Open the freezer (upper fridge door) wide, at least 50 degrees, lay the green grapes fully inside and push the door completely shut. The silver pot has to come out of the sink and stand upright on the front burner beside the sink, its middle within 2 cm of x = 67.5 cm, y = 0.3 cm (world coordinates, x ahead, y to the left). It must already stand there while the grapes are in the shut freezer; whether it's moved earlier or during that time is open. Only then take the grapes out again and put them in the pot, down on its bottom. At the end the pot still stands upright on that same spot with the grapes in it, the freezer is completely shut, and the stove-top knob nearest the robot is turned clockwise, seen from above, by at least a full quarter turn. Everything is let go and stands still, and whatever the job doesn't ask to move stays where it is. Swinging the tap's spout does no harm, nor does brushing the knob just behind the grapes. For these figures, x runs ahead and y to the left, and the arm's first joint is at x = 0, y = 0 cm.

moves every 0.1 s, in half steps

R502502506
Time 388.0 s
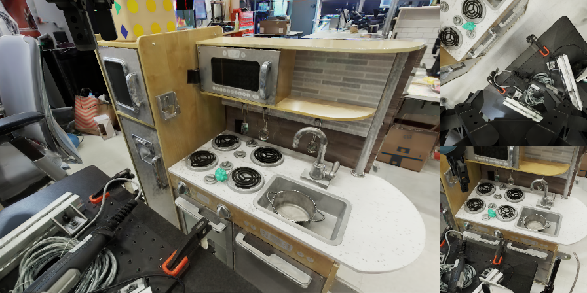C532 R459508329498600501515501401085

R507508521501494496500
R515518543499486492500
R520530569500478487500
R518542593501474485500
R510550615504470482500
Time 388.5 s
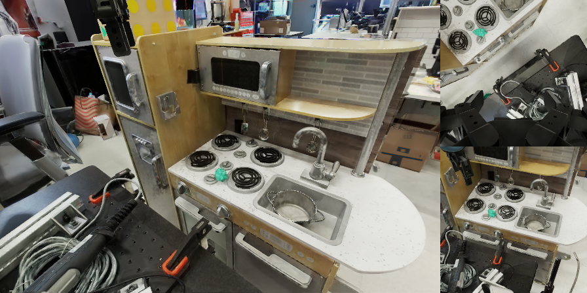C532 R463513343507600503528501404085

R497558632505468479500
R479564647505464477500
R456570655507462477500
R432574659509462478500
R411578654512462479500
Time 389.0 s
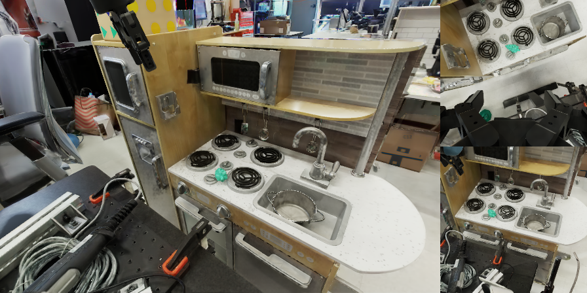C532 R455526378523596514554499416085

R394576640512464481500
R382574624513466483500
R377568604514470485500
R383560583513474489500
R396550561511478490500
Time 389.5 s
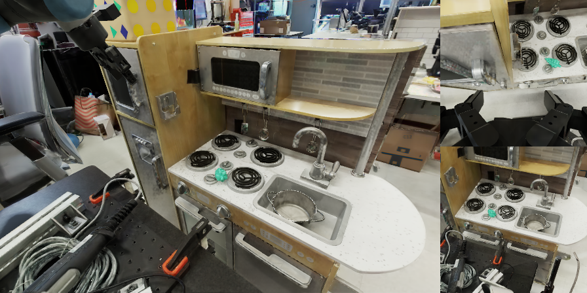C532 R430540404530590532573500432085

R419540541508484493500
R448530520503490497500
R477518506
R492510496
R499508496
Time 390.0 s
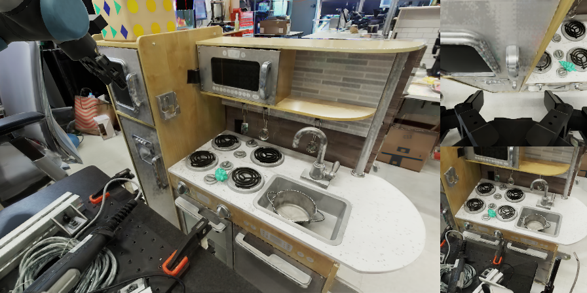C532 R421544409530588537577500436085

R499506496
R499506496
R499506496
R499504498
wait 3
R504502505500500500463
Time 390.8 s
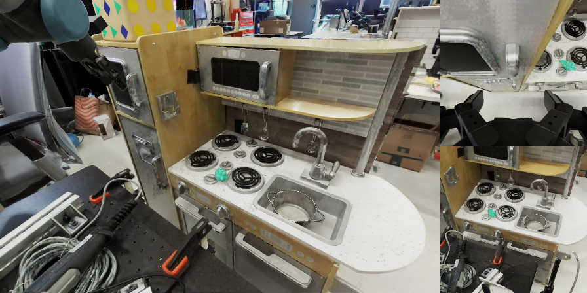C532 R421544408529589536577500436084

R508502512500500500463
R512500517500500500464
R512498517500500500479
R512498517502500499494
R512498515
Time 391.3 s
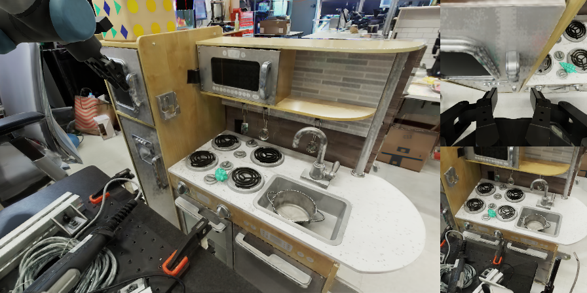C532 R423545411530588536577500436048

R512498515
R509498514
R508498512
R508498512
R508496510
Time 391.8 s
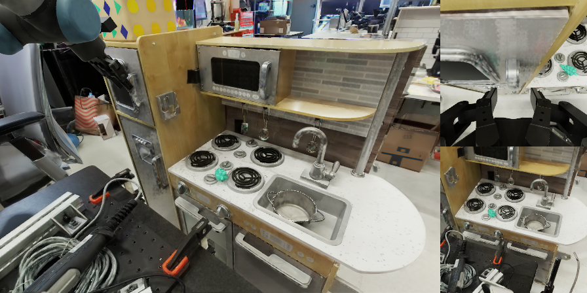C532 R425545413530588536577500436048

R506496511
R505496509
R506496511
R507498508
R507498508
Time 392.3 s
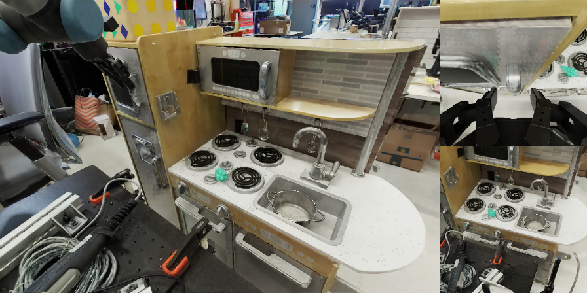C532 R425545414530588536577500436048

R507498508
R505496509
R505496509
R505496507
R505498509
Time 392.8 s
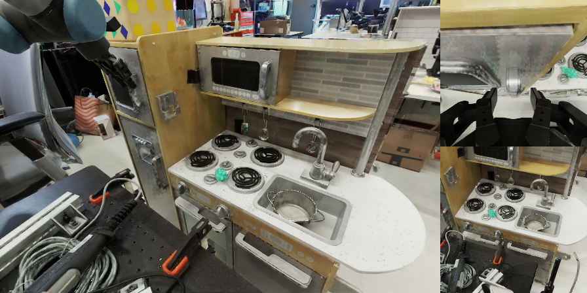C532 R426545415530588536577500436048

R505498507
R507498508
R506496506
R505496507
R502496506
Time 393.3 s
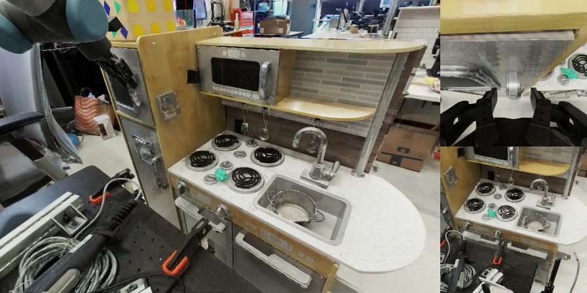C532 R427545416530588536577500436048

R501496504
R501496504
R501498504
R501498502
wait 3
R502498499500500500460
R502498499500500500460
R500498500500500500460
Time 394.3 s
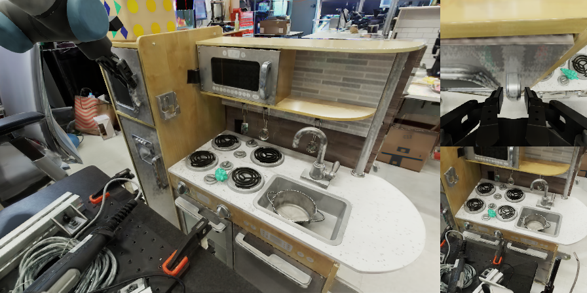C532 R427545417530588536577500436025

R500500500500500500469
R498500501500500500482
R498500501500500500482
R498500501500500500482
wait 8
R489500493500506500490
R480500486500512500490
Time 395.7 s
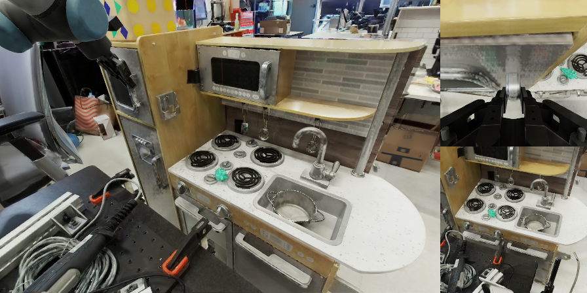C532 R427545416530588536577500436019

R474500479500518500490
R478500484500514500490
R478500484500514500490
R476500485500514500490
R473500482501516502490
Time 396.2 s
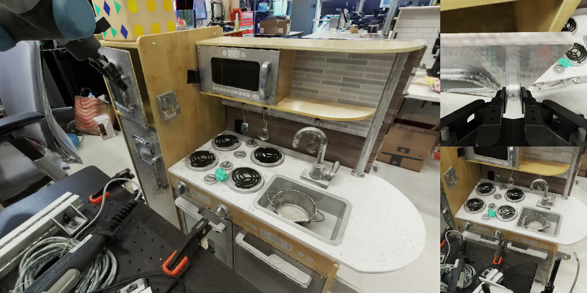C532 R423545413535588532568499427019

R475500483501514502490
R476500487500512500490
R479500488493512498490
R479500488488514502490
R482500489493514505490
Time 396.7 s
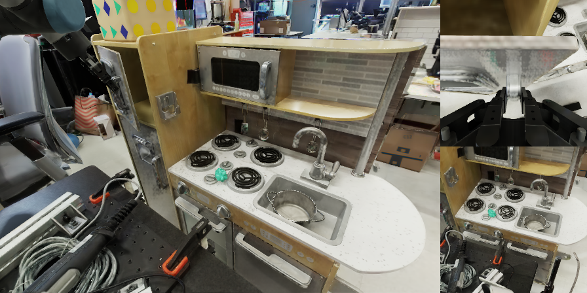C532 R417545409537590524559497419018

R483500493503514509490
R486500496510512509490
R488502496505510509490
R488502496495508504490
R487502494487504498490
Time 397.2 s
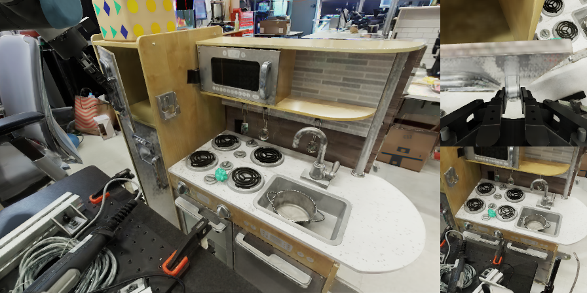C532 R415545408535591521552500415019

R490500495490504497490
R490500497497504499490
R493502498506508504490
R492502496503506508490
R492502496501504508490
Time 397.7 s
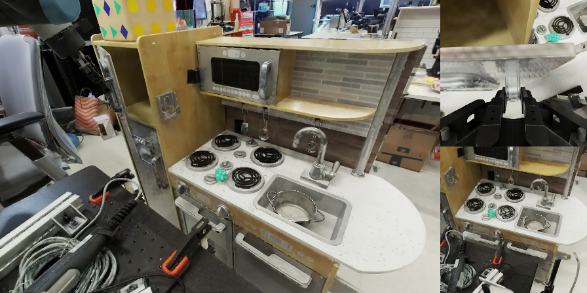C532 R413545407534592518549499413019

R490502497494502506490
R493502498494504502490
R495502498
R495502498503504501490
R493502498506504504490
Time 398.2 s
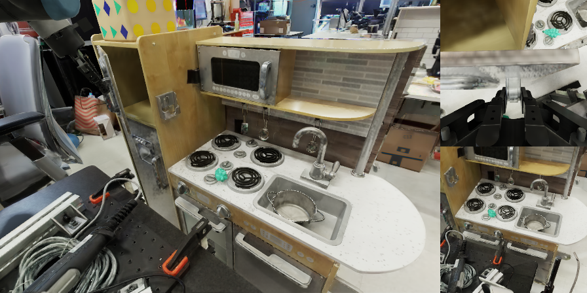C532 R412545406532593516547499412019

R493502498505504507490
R493502498496504506490
R495502498488504502490
R495502498489504500490
R496502499
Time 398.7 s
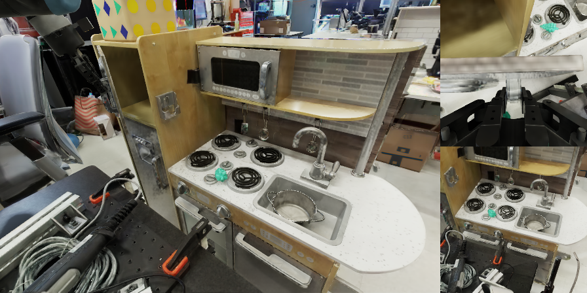C532 R411545406531595511545496411019

hold
hold
hold
hold
R498502501501500502516
R498502501501500502516
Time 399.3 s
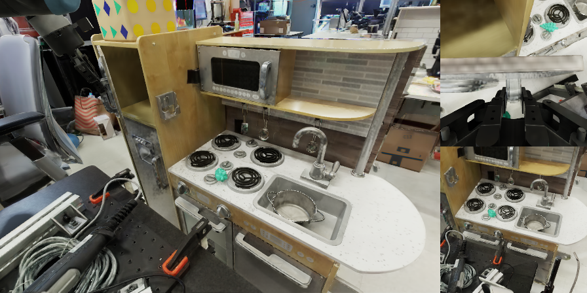C532 R410545406531595511544496410019

R498502501500500500516
R499502498500500500508
hold
hold
hold
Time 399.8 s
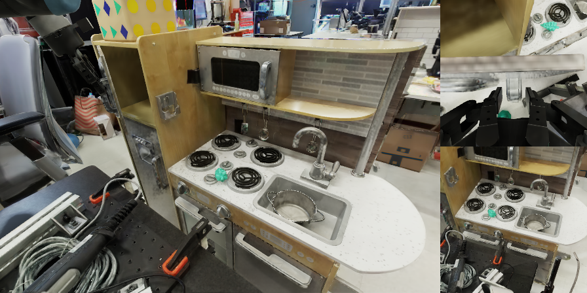C532 R410545406530595512544497410034

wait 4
R497460497
R492418494
R492412494
R495440498502498499500
R500460500504496499493
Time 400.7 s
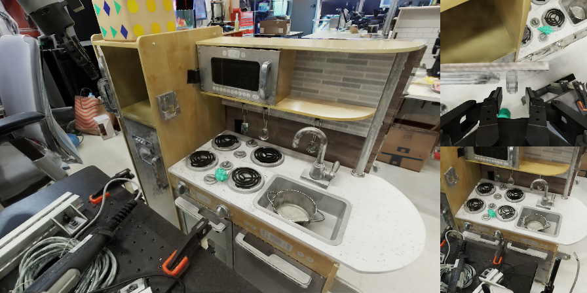C532 R409533405530595512545497411034

R500458500504494499493
R504426501507488495473
R507396502509480495479
R512404504509480497475
R515438506506486498489
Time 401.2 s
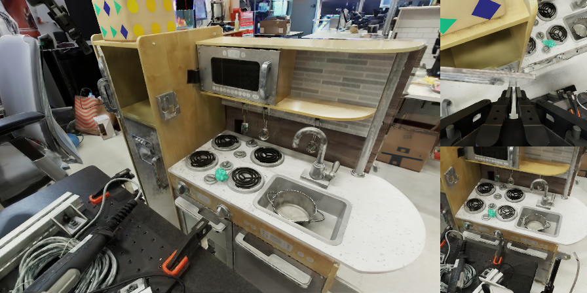C532 R410517405530593520555500416004

R520474510501492502494
R526484514499492503500
R531492517499492503500
R531494515499492503500
R531496515499492503499
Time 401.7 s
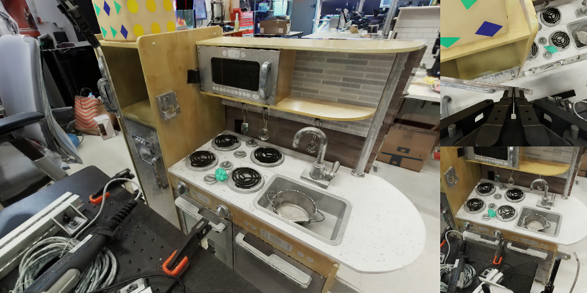C532 R416514407528594521560500420001

R529498517499492504499
R529500517499492503499
R531498517499492503499
R531498517497492503499
R524498513499494503499
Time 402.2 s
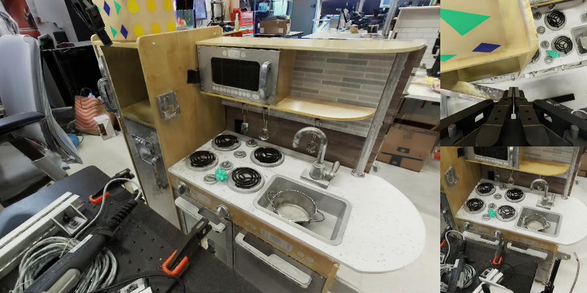C532 R423514410524595521565500424001

R518508511499496503499
R518516509499496503499
R515516507
R508520504
R503526501
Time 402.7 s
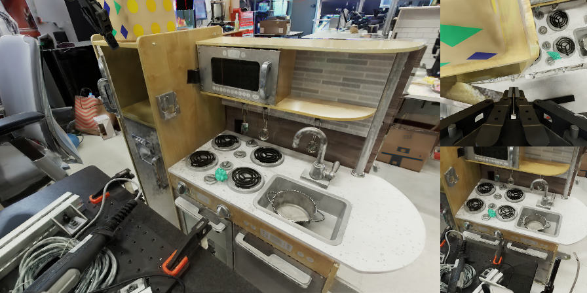C532 R425517412523595521566500425001

R502534499
R502536499
R501526497
R494522494
R486520490498498501499
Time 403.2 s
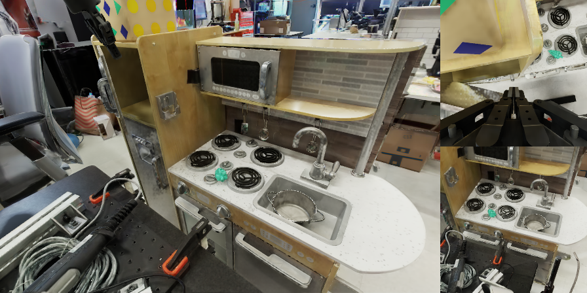C532 R425523411523595521566500425001

R487516492
R482506491499498503499
R477500489499498503499
R469500483499496503499
R469500483499496503499
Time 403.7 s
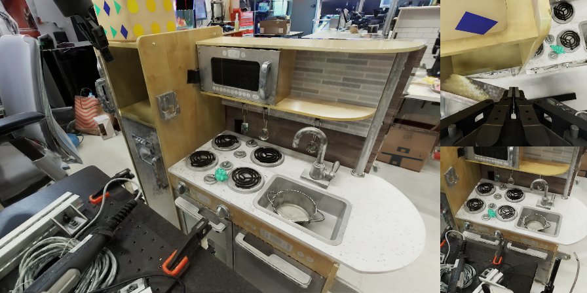C532 R420525409521596520568500427001

R469500483499496503499
R469500483497496503499
R471500483
R469500485497496503499
R468500486
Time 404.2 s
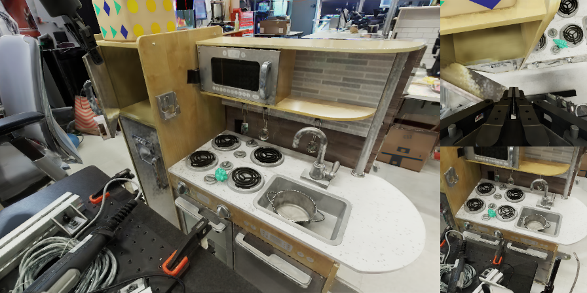C532 R414525405519596519570500428001

R466500488497496503499
R466500488497496503499
R466500488497496503499
R466498488497496503499
R466498488497496503499
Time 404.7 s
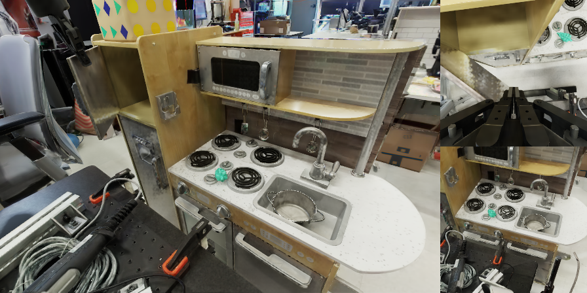C532 R407525403516597517572500431001

R473498490
R472498493499496503499
R470498493499496503499
R464498493497496503499
R464498493497496503499
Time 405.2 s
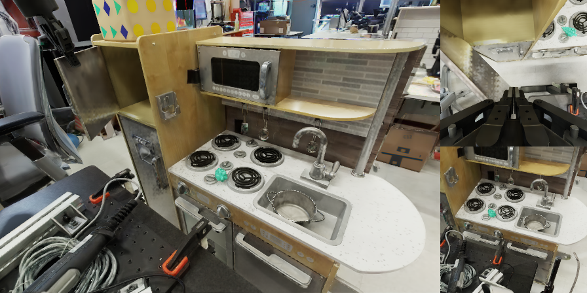C532 R400525401514598515574500433001

R465498495497496503499
R465498497497496503499
R465498497497496503499
R472498497
R482498498
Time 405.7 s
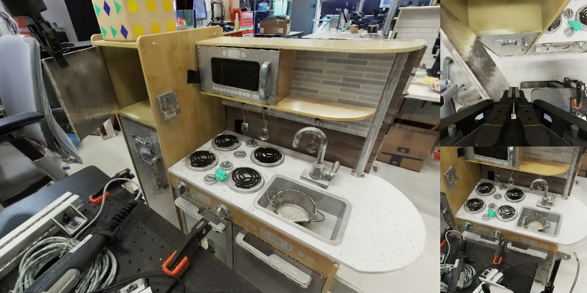C532 R393525400512598513576500435001

R494498500
R530476496502498499530
R562454489504498499530
R585436483504500499540
R585436483504500499540
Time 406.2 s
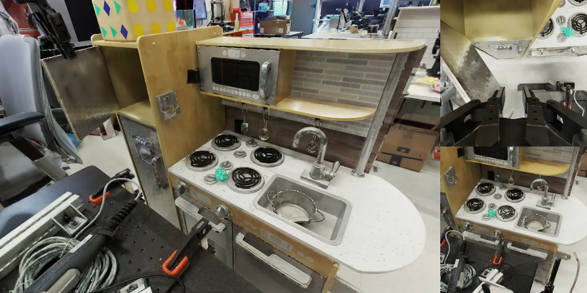C532 R403518398512598515576500435032

R554456490504500499537
R524478496504500499525
R498494501502500499513
hold
hold
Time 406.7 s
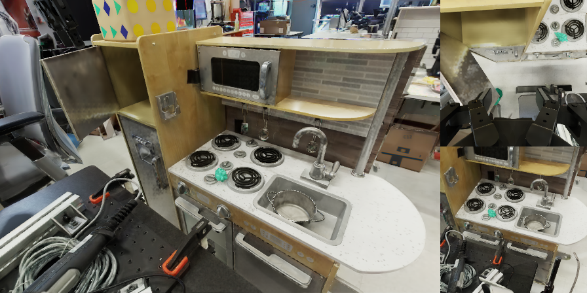C532 R408514397513598516576501435063

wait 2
R505504502
R517518505500494500500
R534540507498488501500
R551564506498480501500
R565584503498474501500
R573596498499470503500
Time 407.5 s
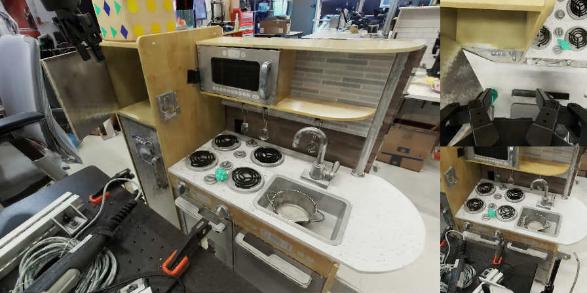C532 R418525398511598518584501446063

R580604493499468503500
R582606486501466502500
R581606478502464499500
R574600470502466499500
R567592466501468497500
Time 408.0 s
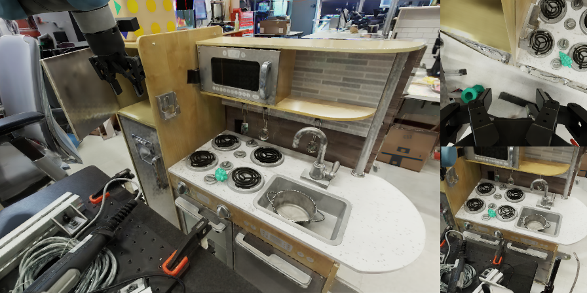C532 R436547394506598521595501470063

R558580465502472499500
R546566469504476499500
R533552474502482499500
R517534483502488499500
R507518491
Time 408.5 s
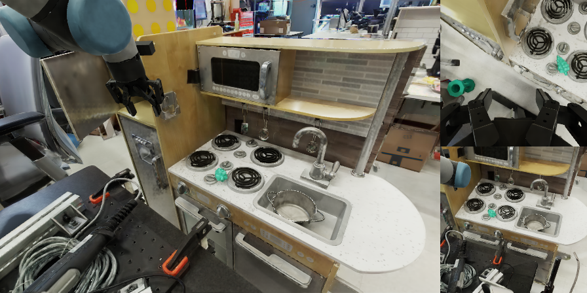C532 R445558389504597524599500485063

R501508496
R499506496
R497506497
R499506498
hold
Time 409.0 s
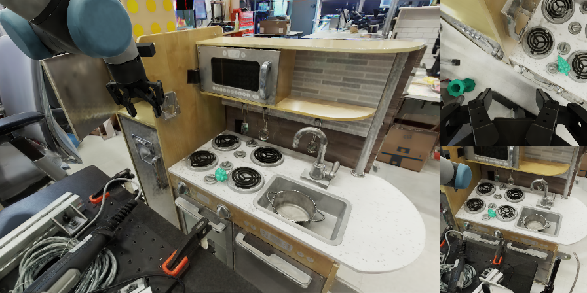C532 R445559388503597524599500486063

hold
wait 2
R505504502499498498500
R526518508498492494500
R555538517494482489500
R585560525491472486500
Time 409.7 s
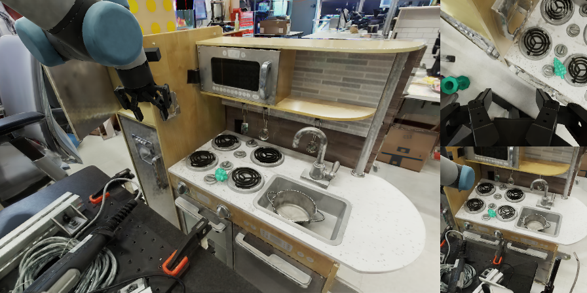C532 R451564390505597522600496493063

R605580529490464484500
R619598526488460483500
R625612518487458481500
R627620511485456482500
R619624501483458483500
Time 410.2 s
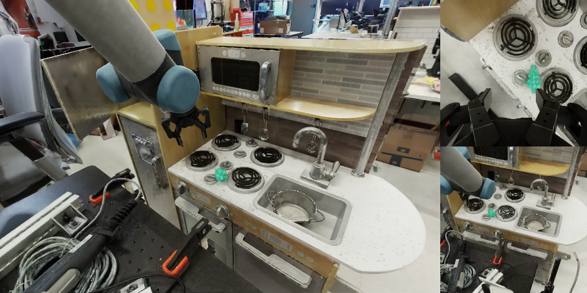C532 R477588394512598515595484526063

R606618495485460486500
R588604491485466488500
R566582490489474491500
R542552494492484494500
R520524497497494497500
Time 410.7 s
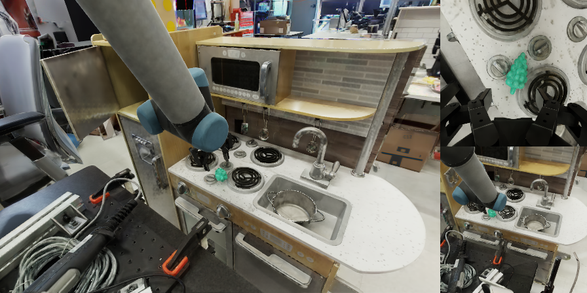C532 R492607392516598509586482547063

R509504501
R504498501
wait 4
R503502501
R503504501
R503504501
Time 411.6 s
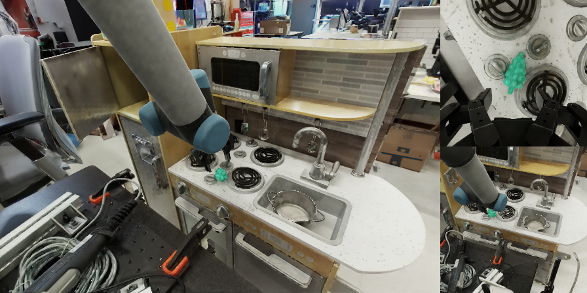C532 R493608392517598509586481547063

R503504501
R503506501
R503506501
R503506501
R503506501500498500500
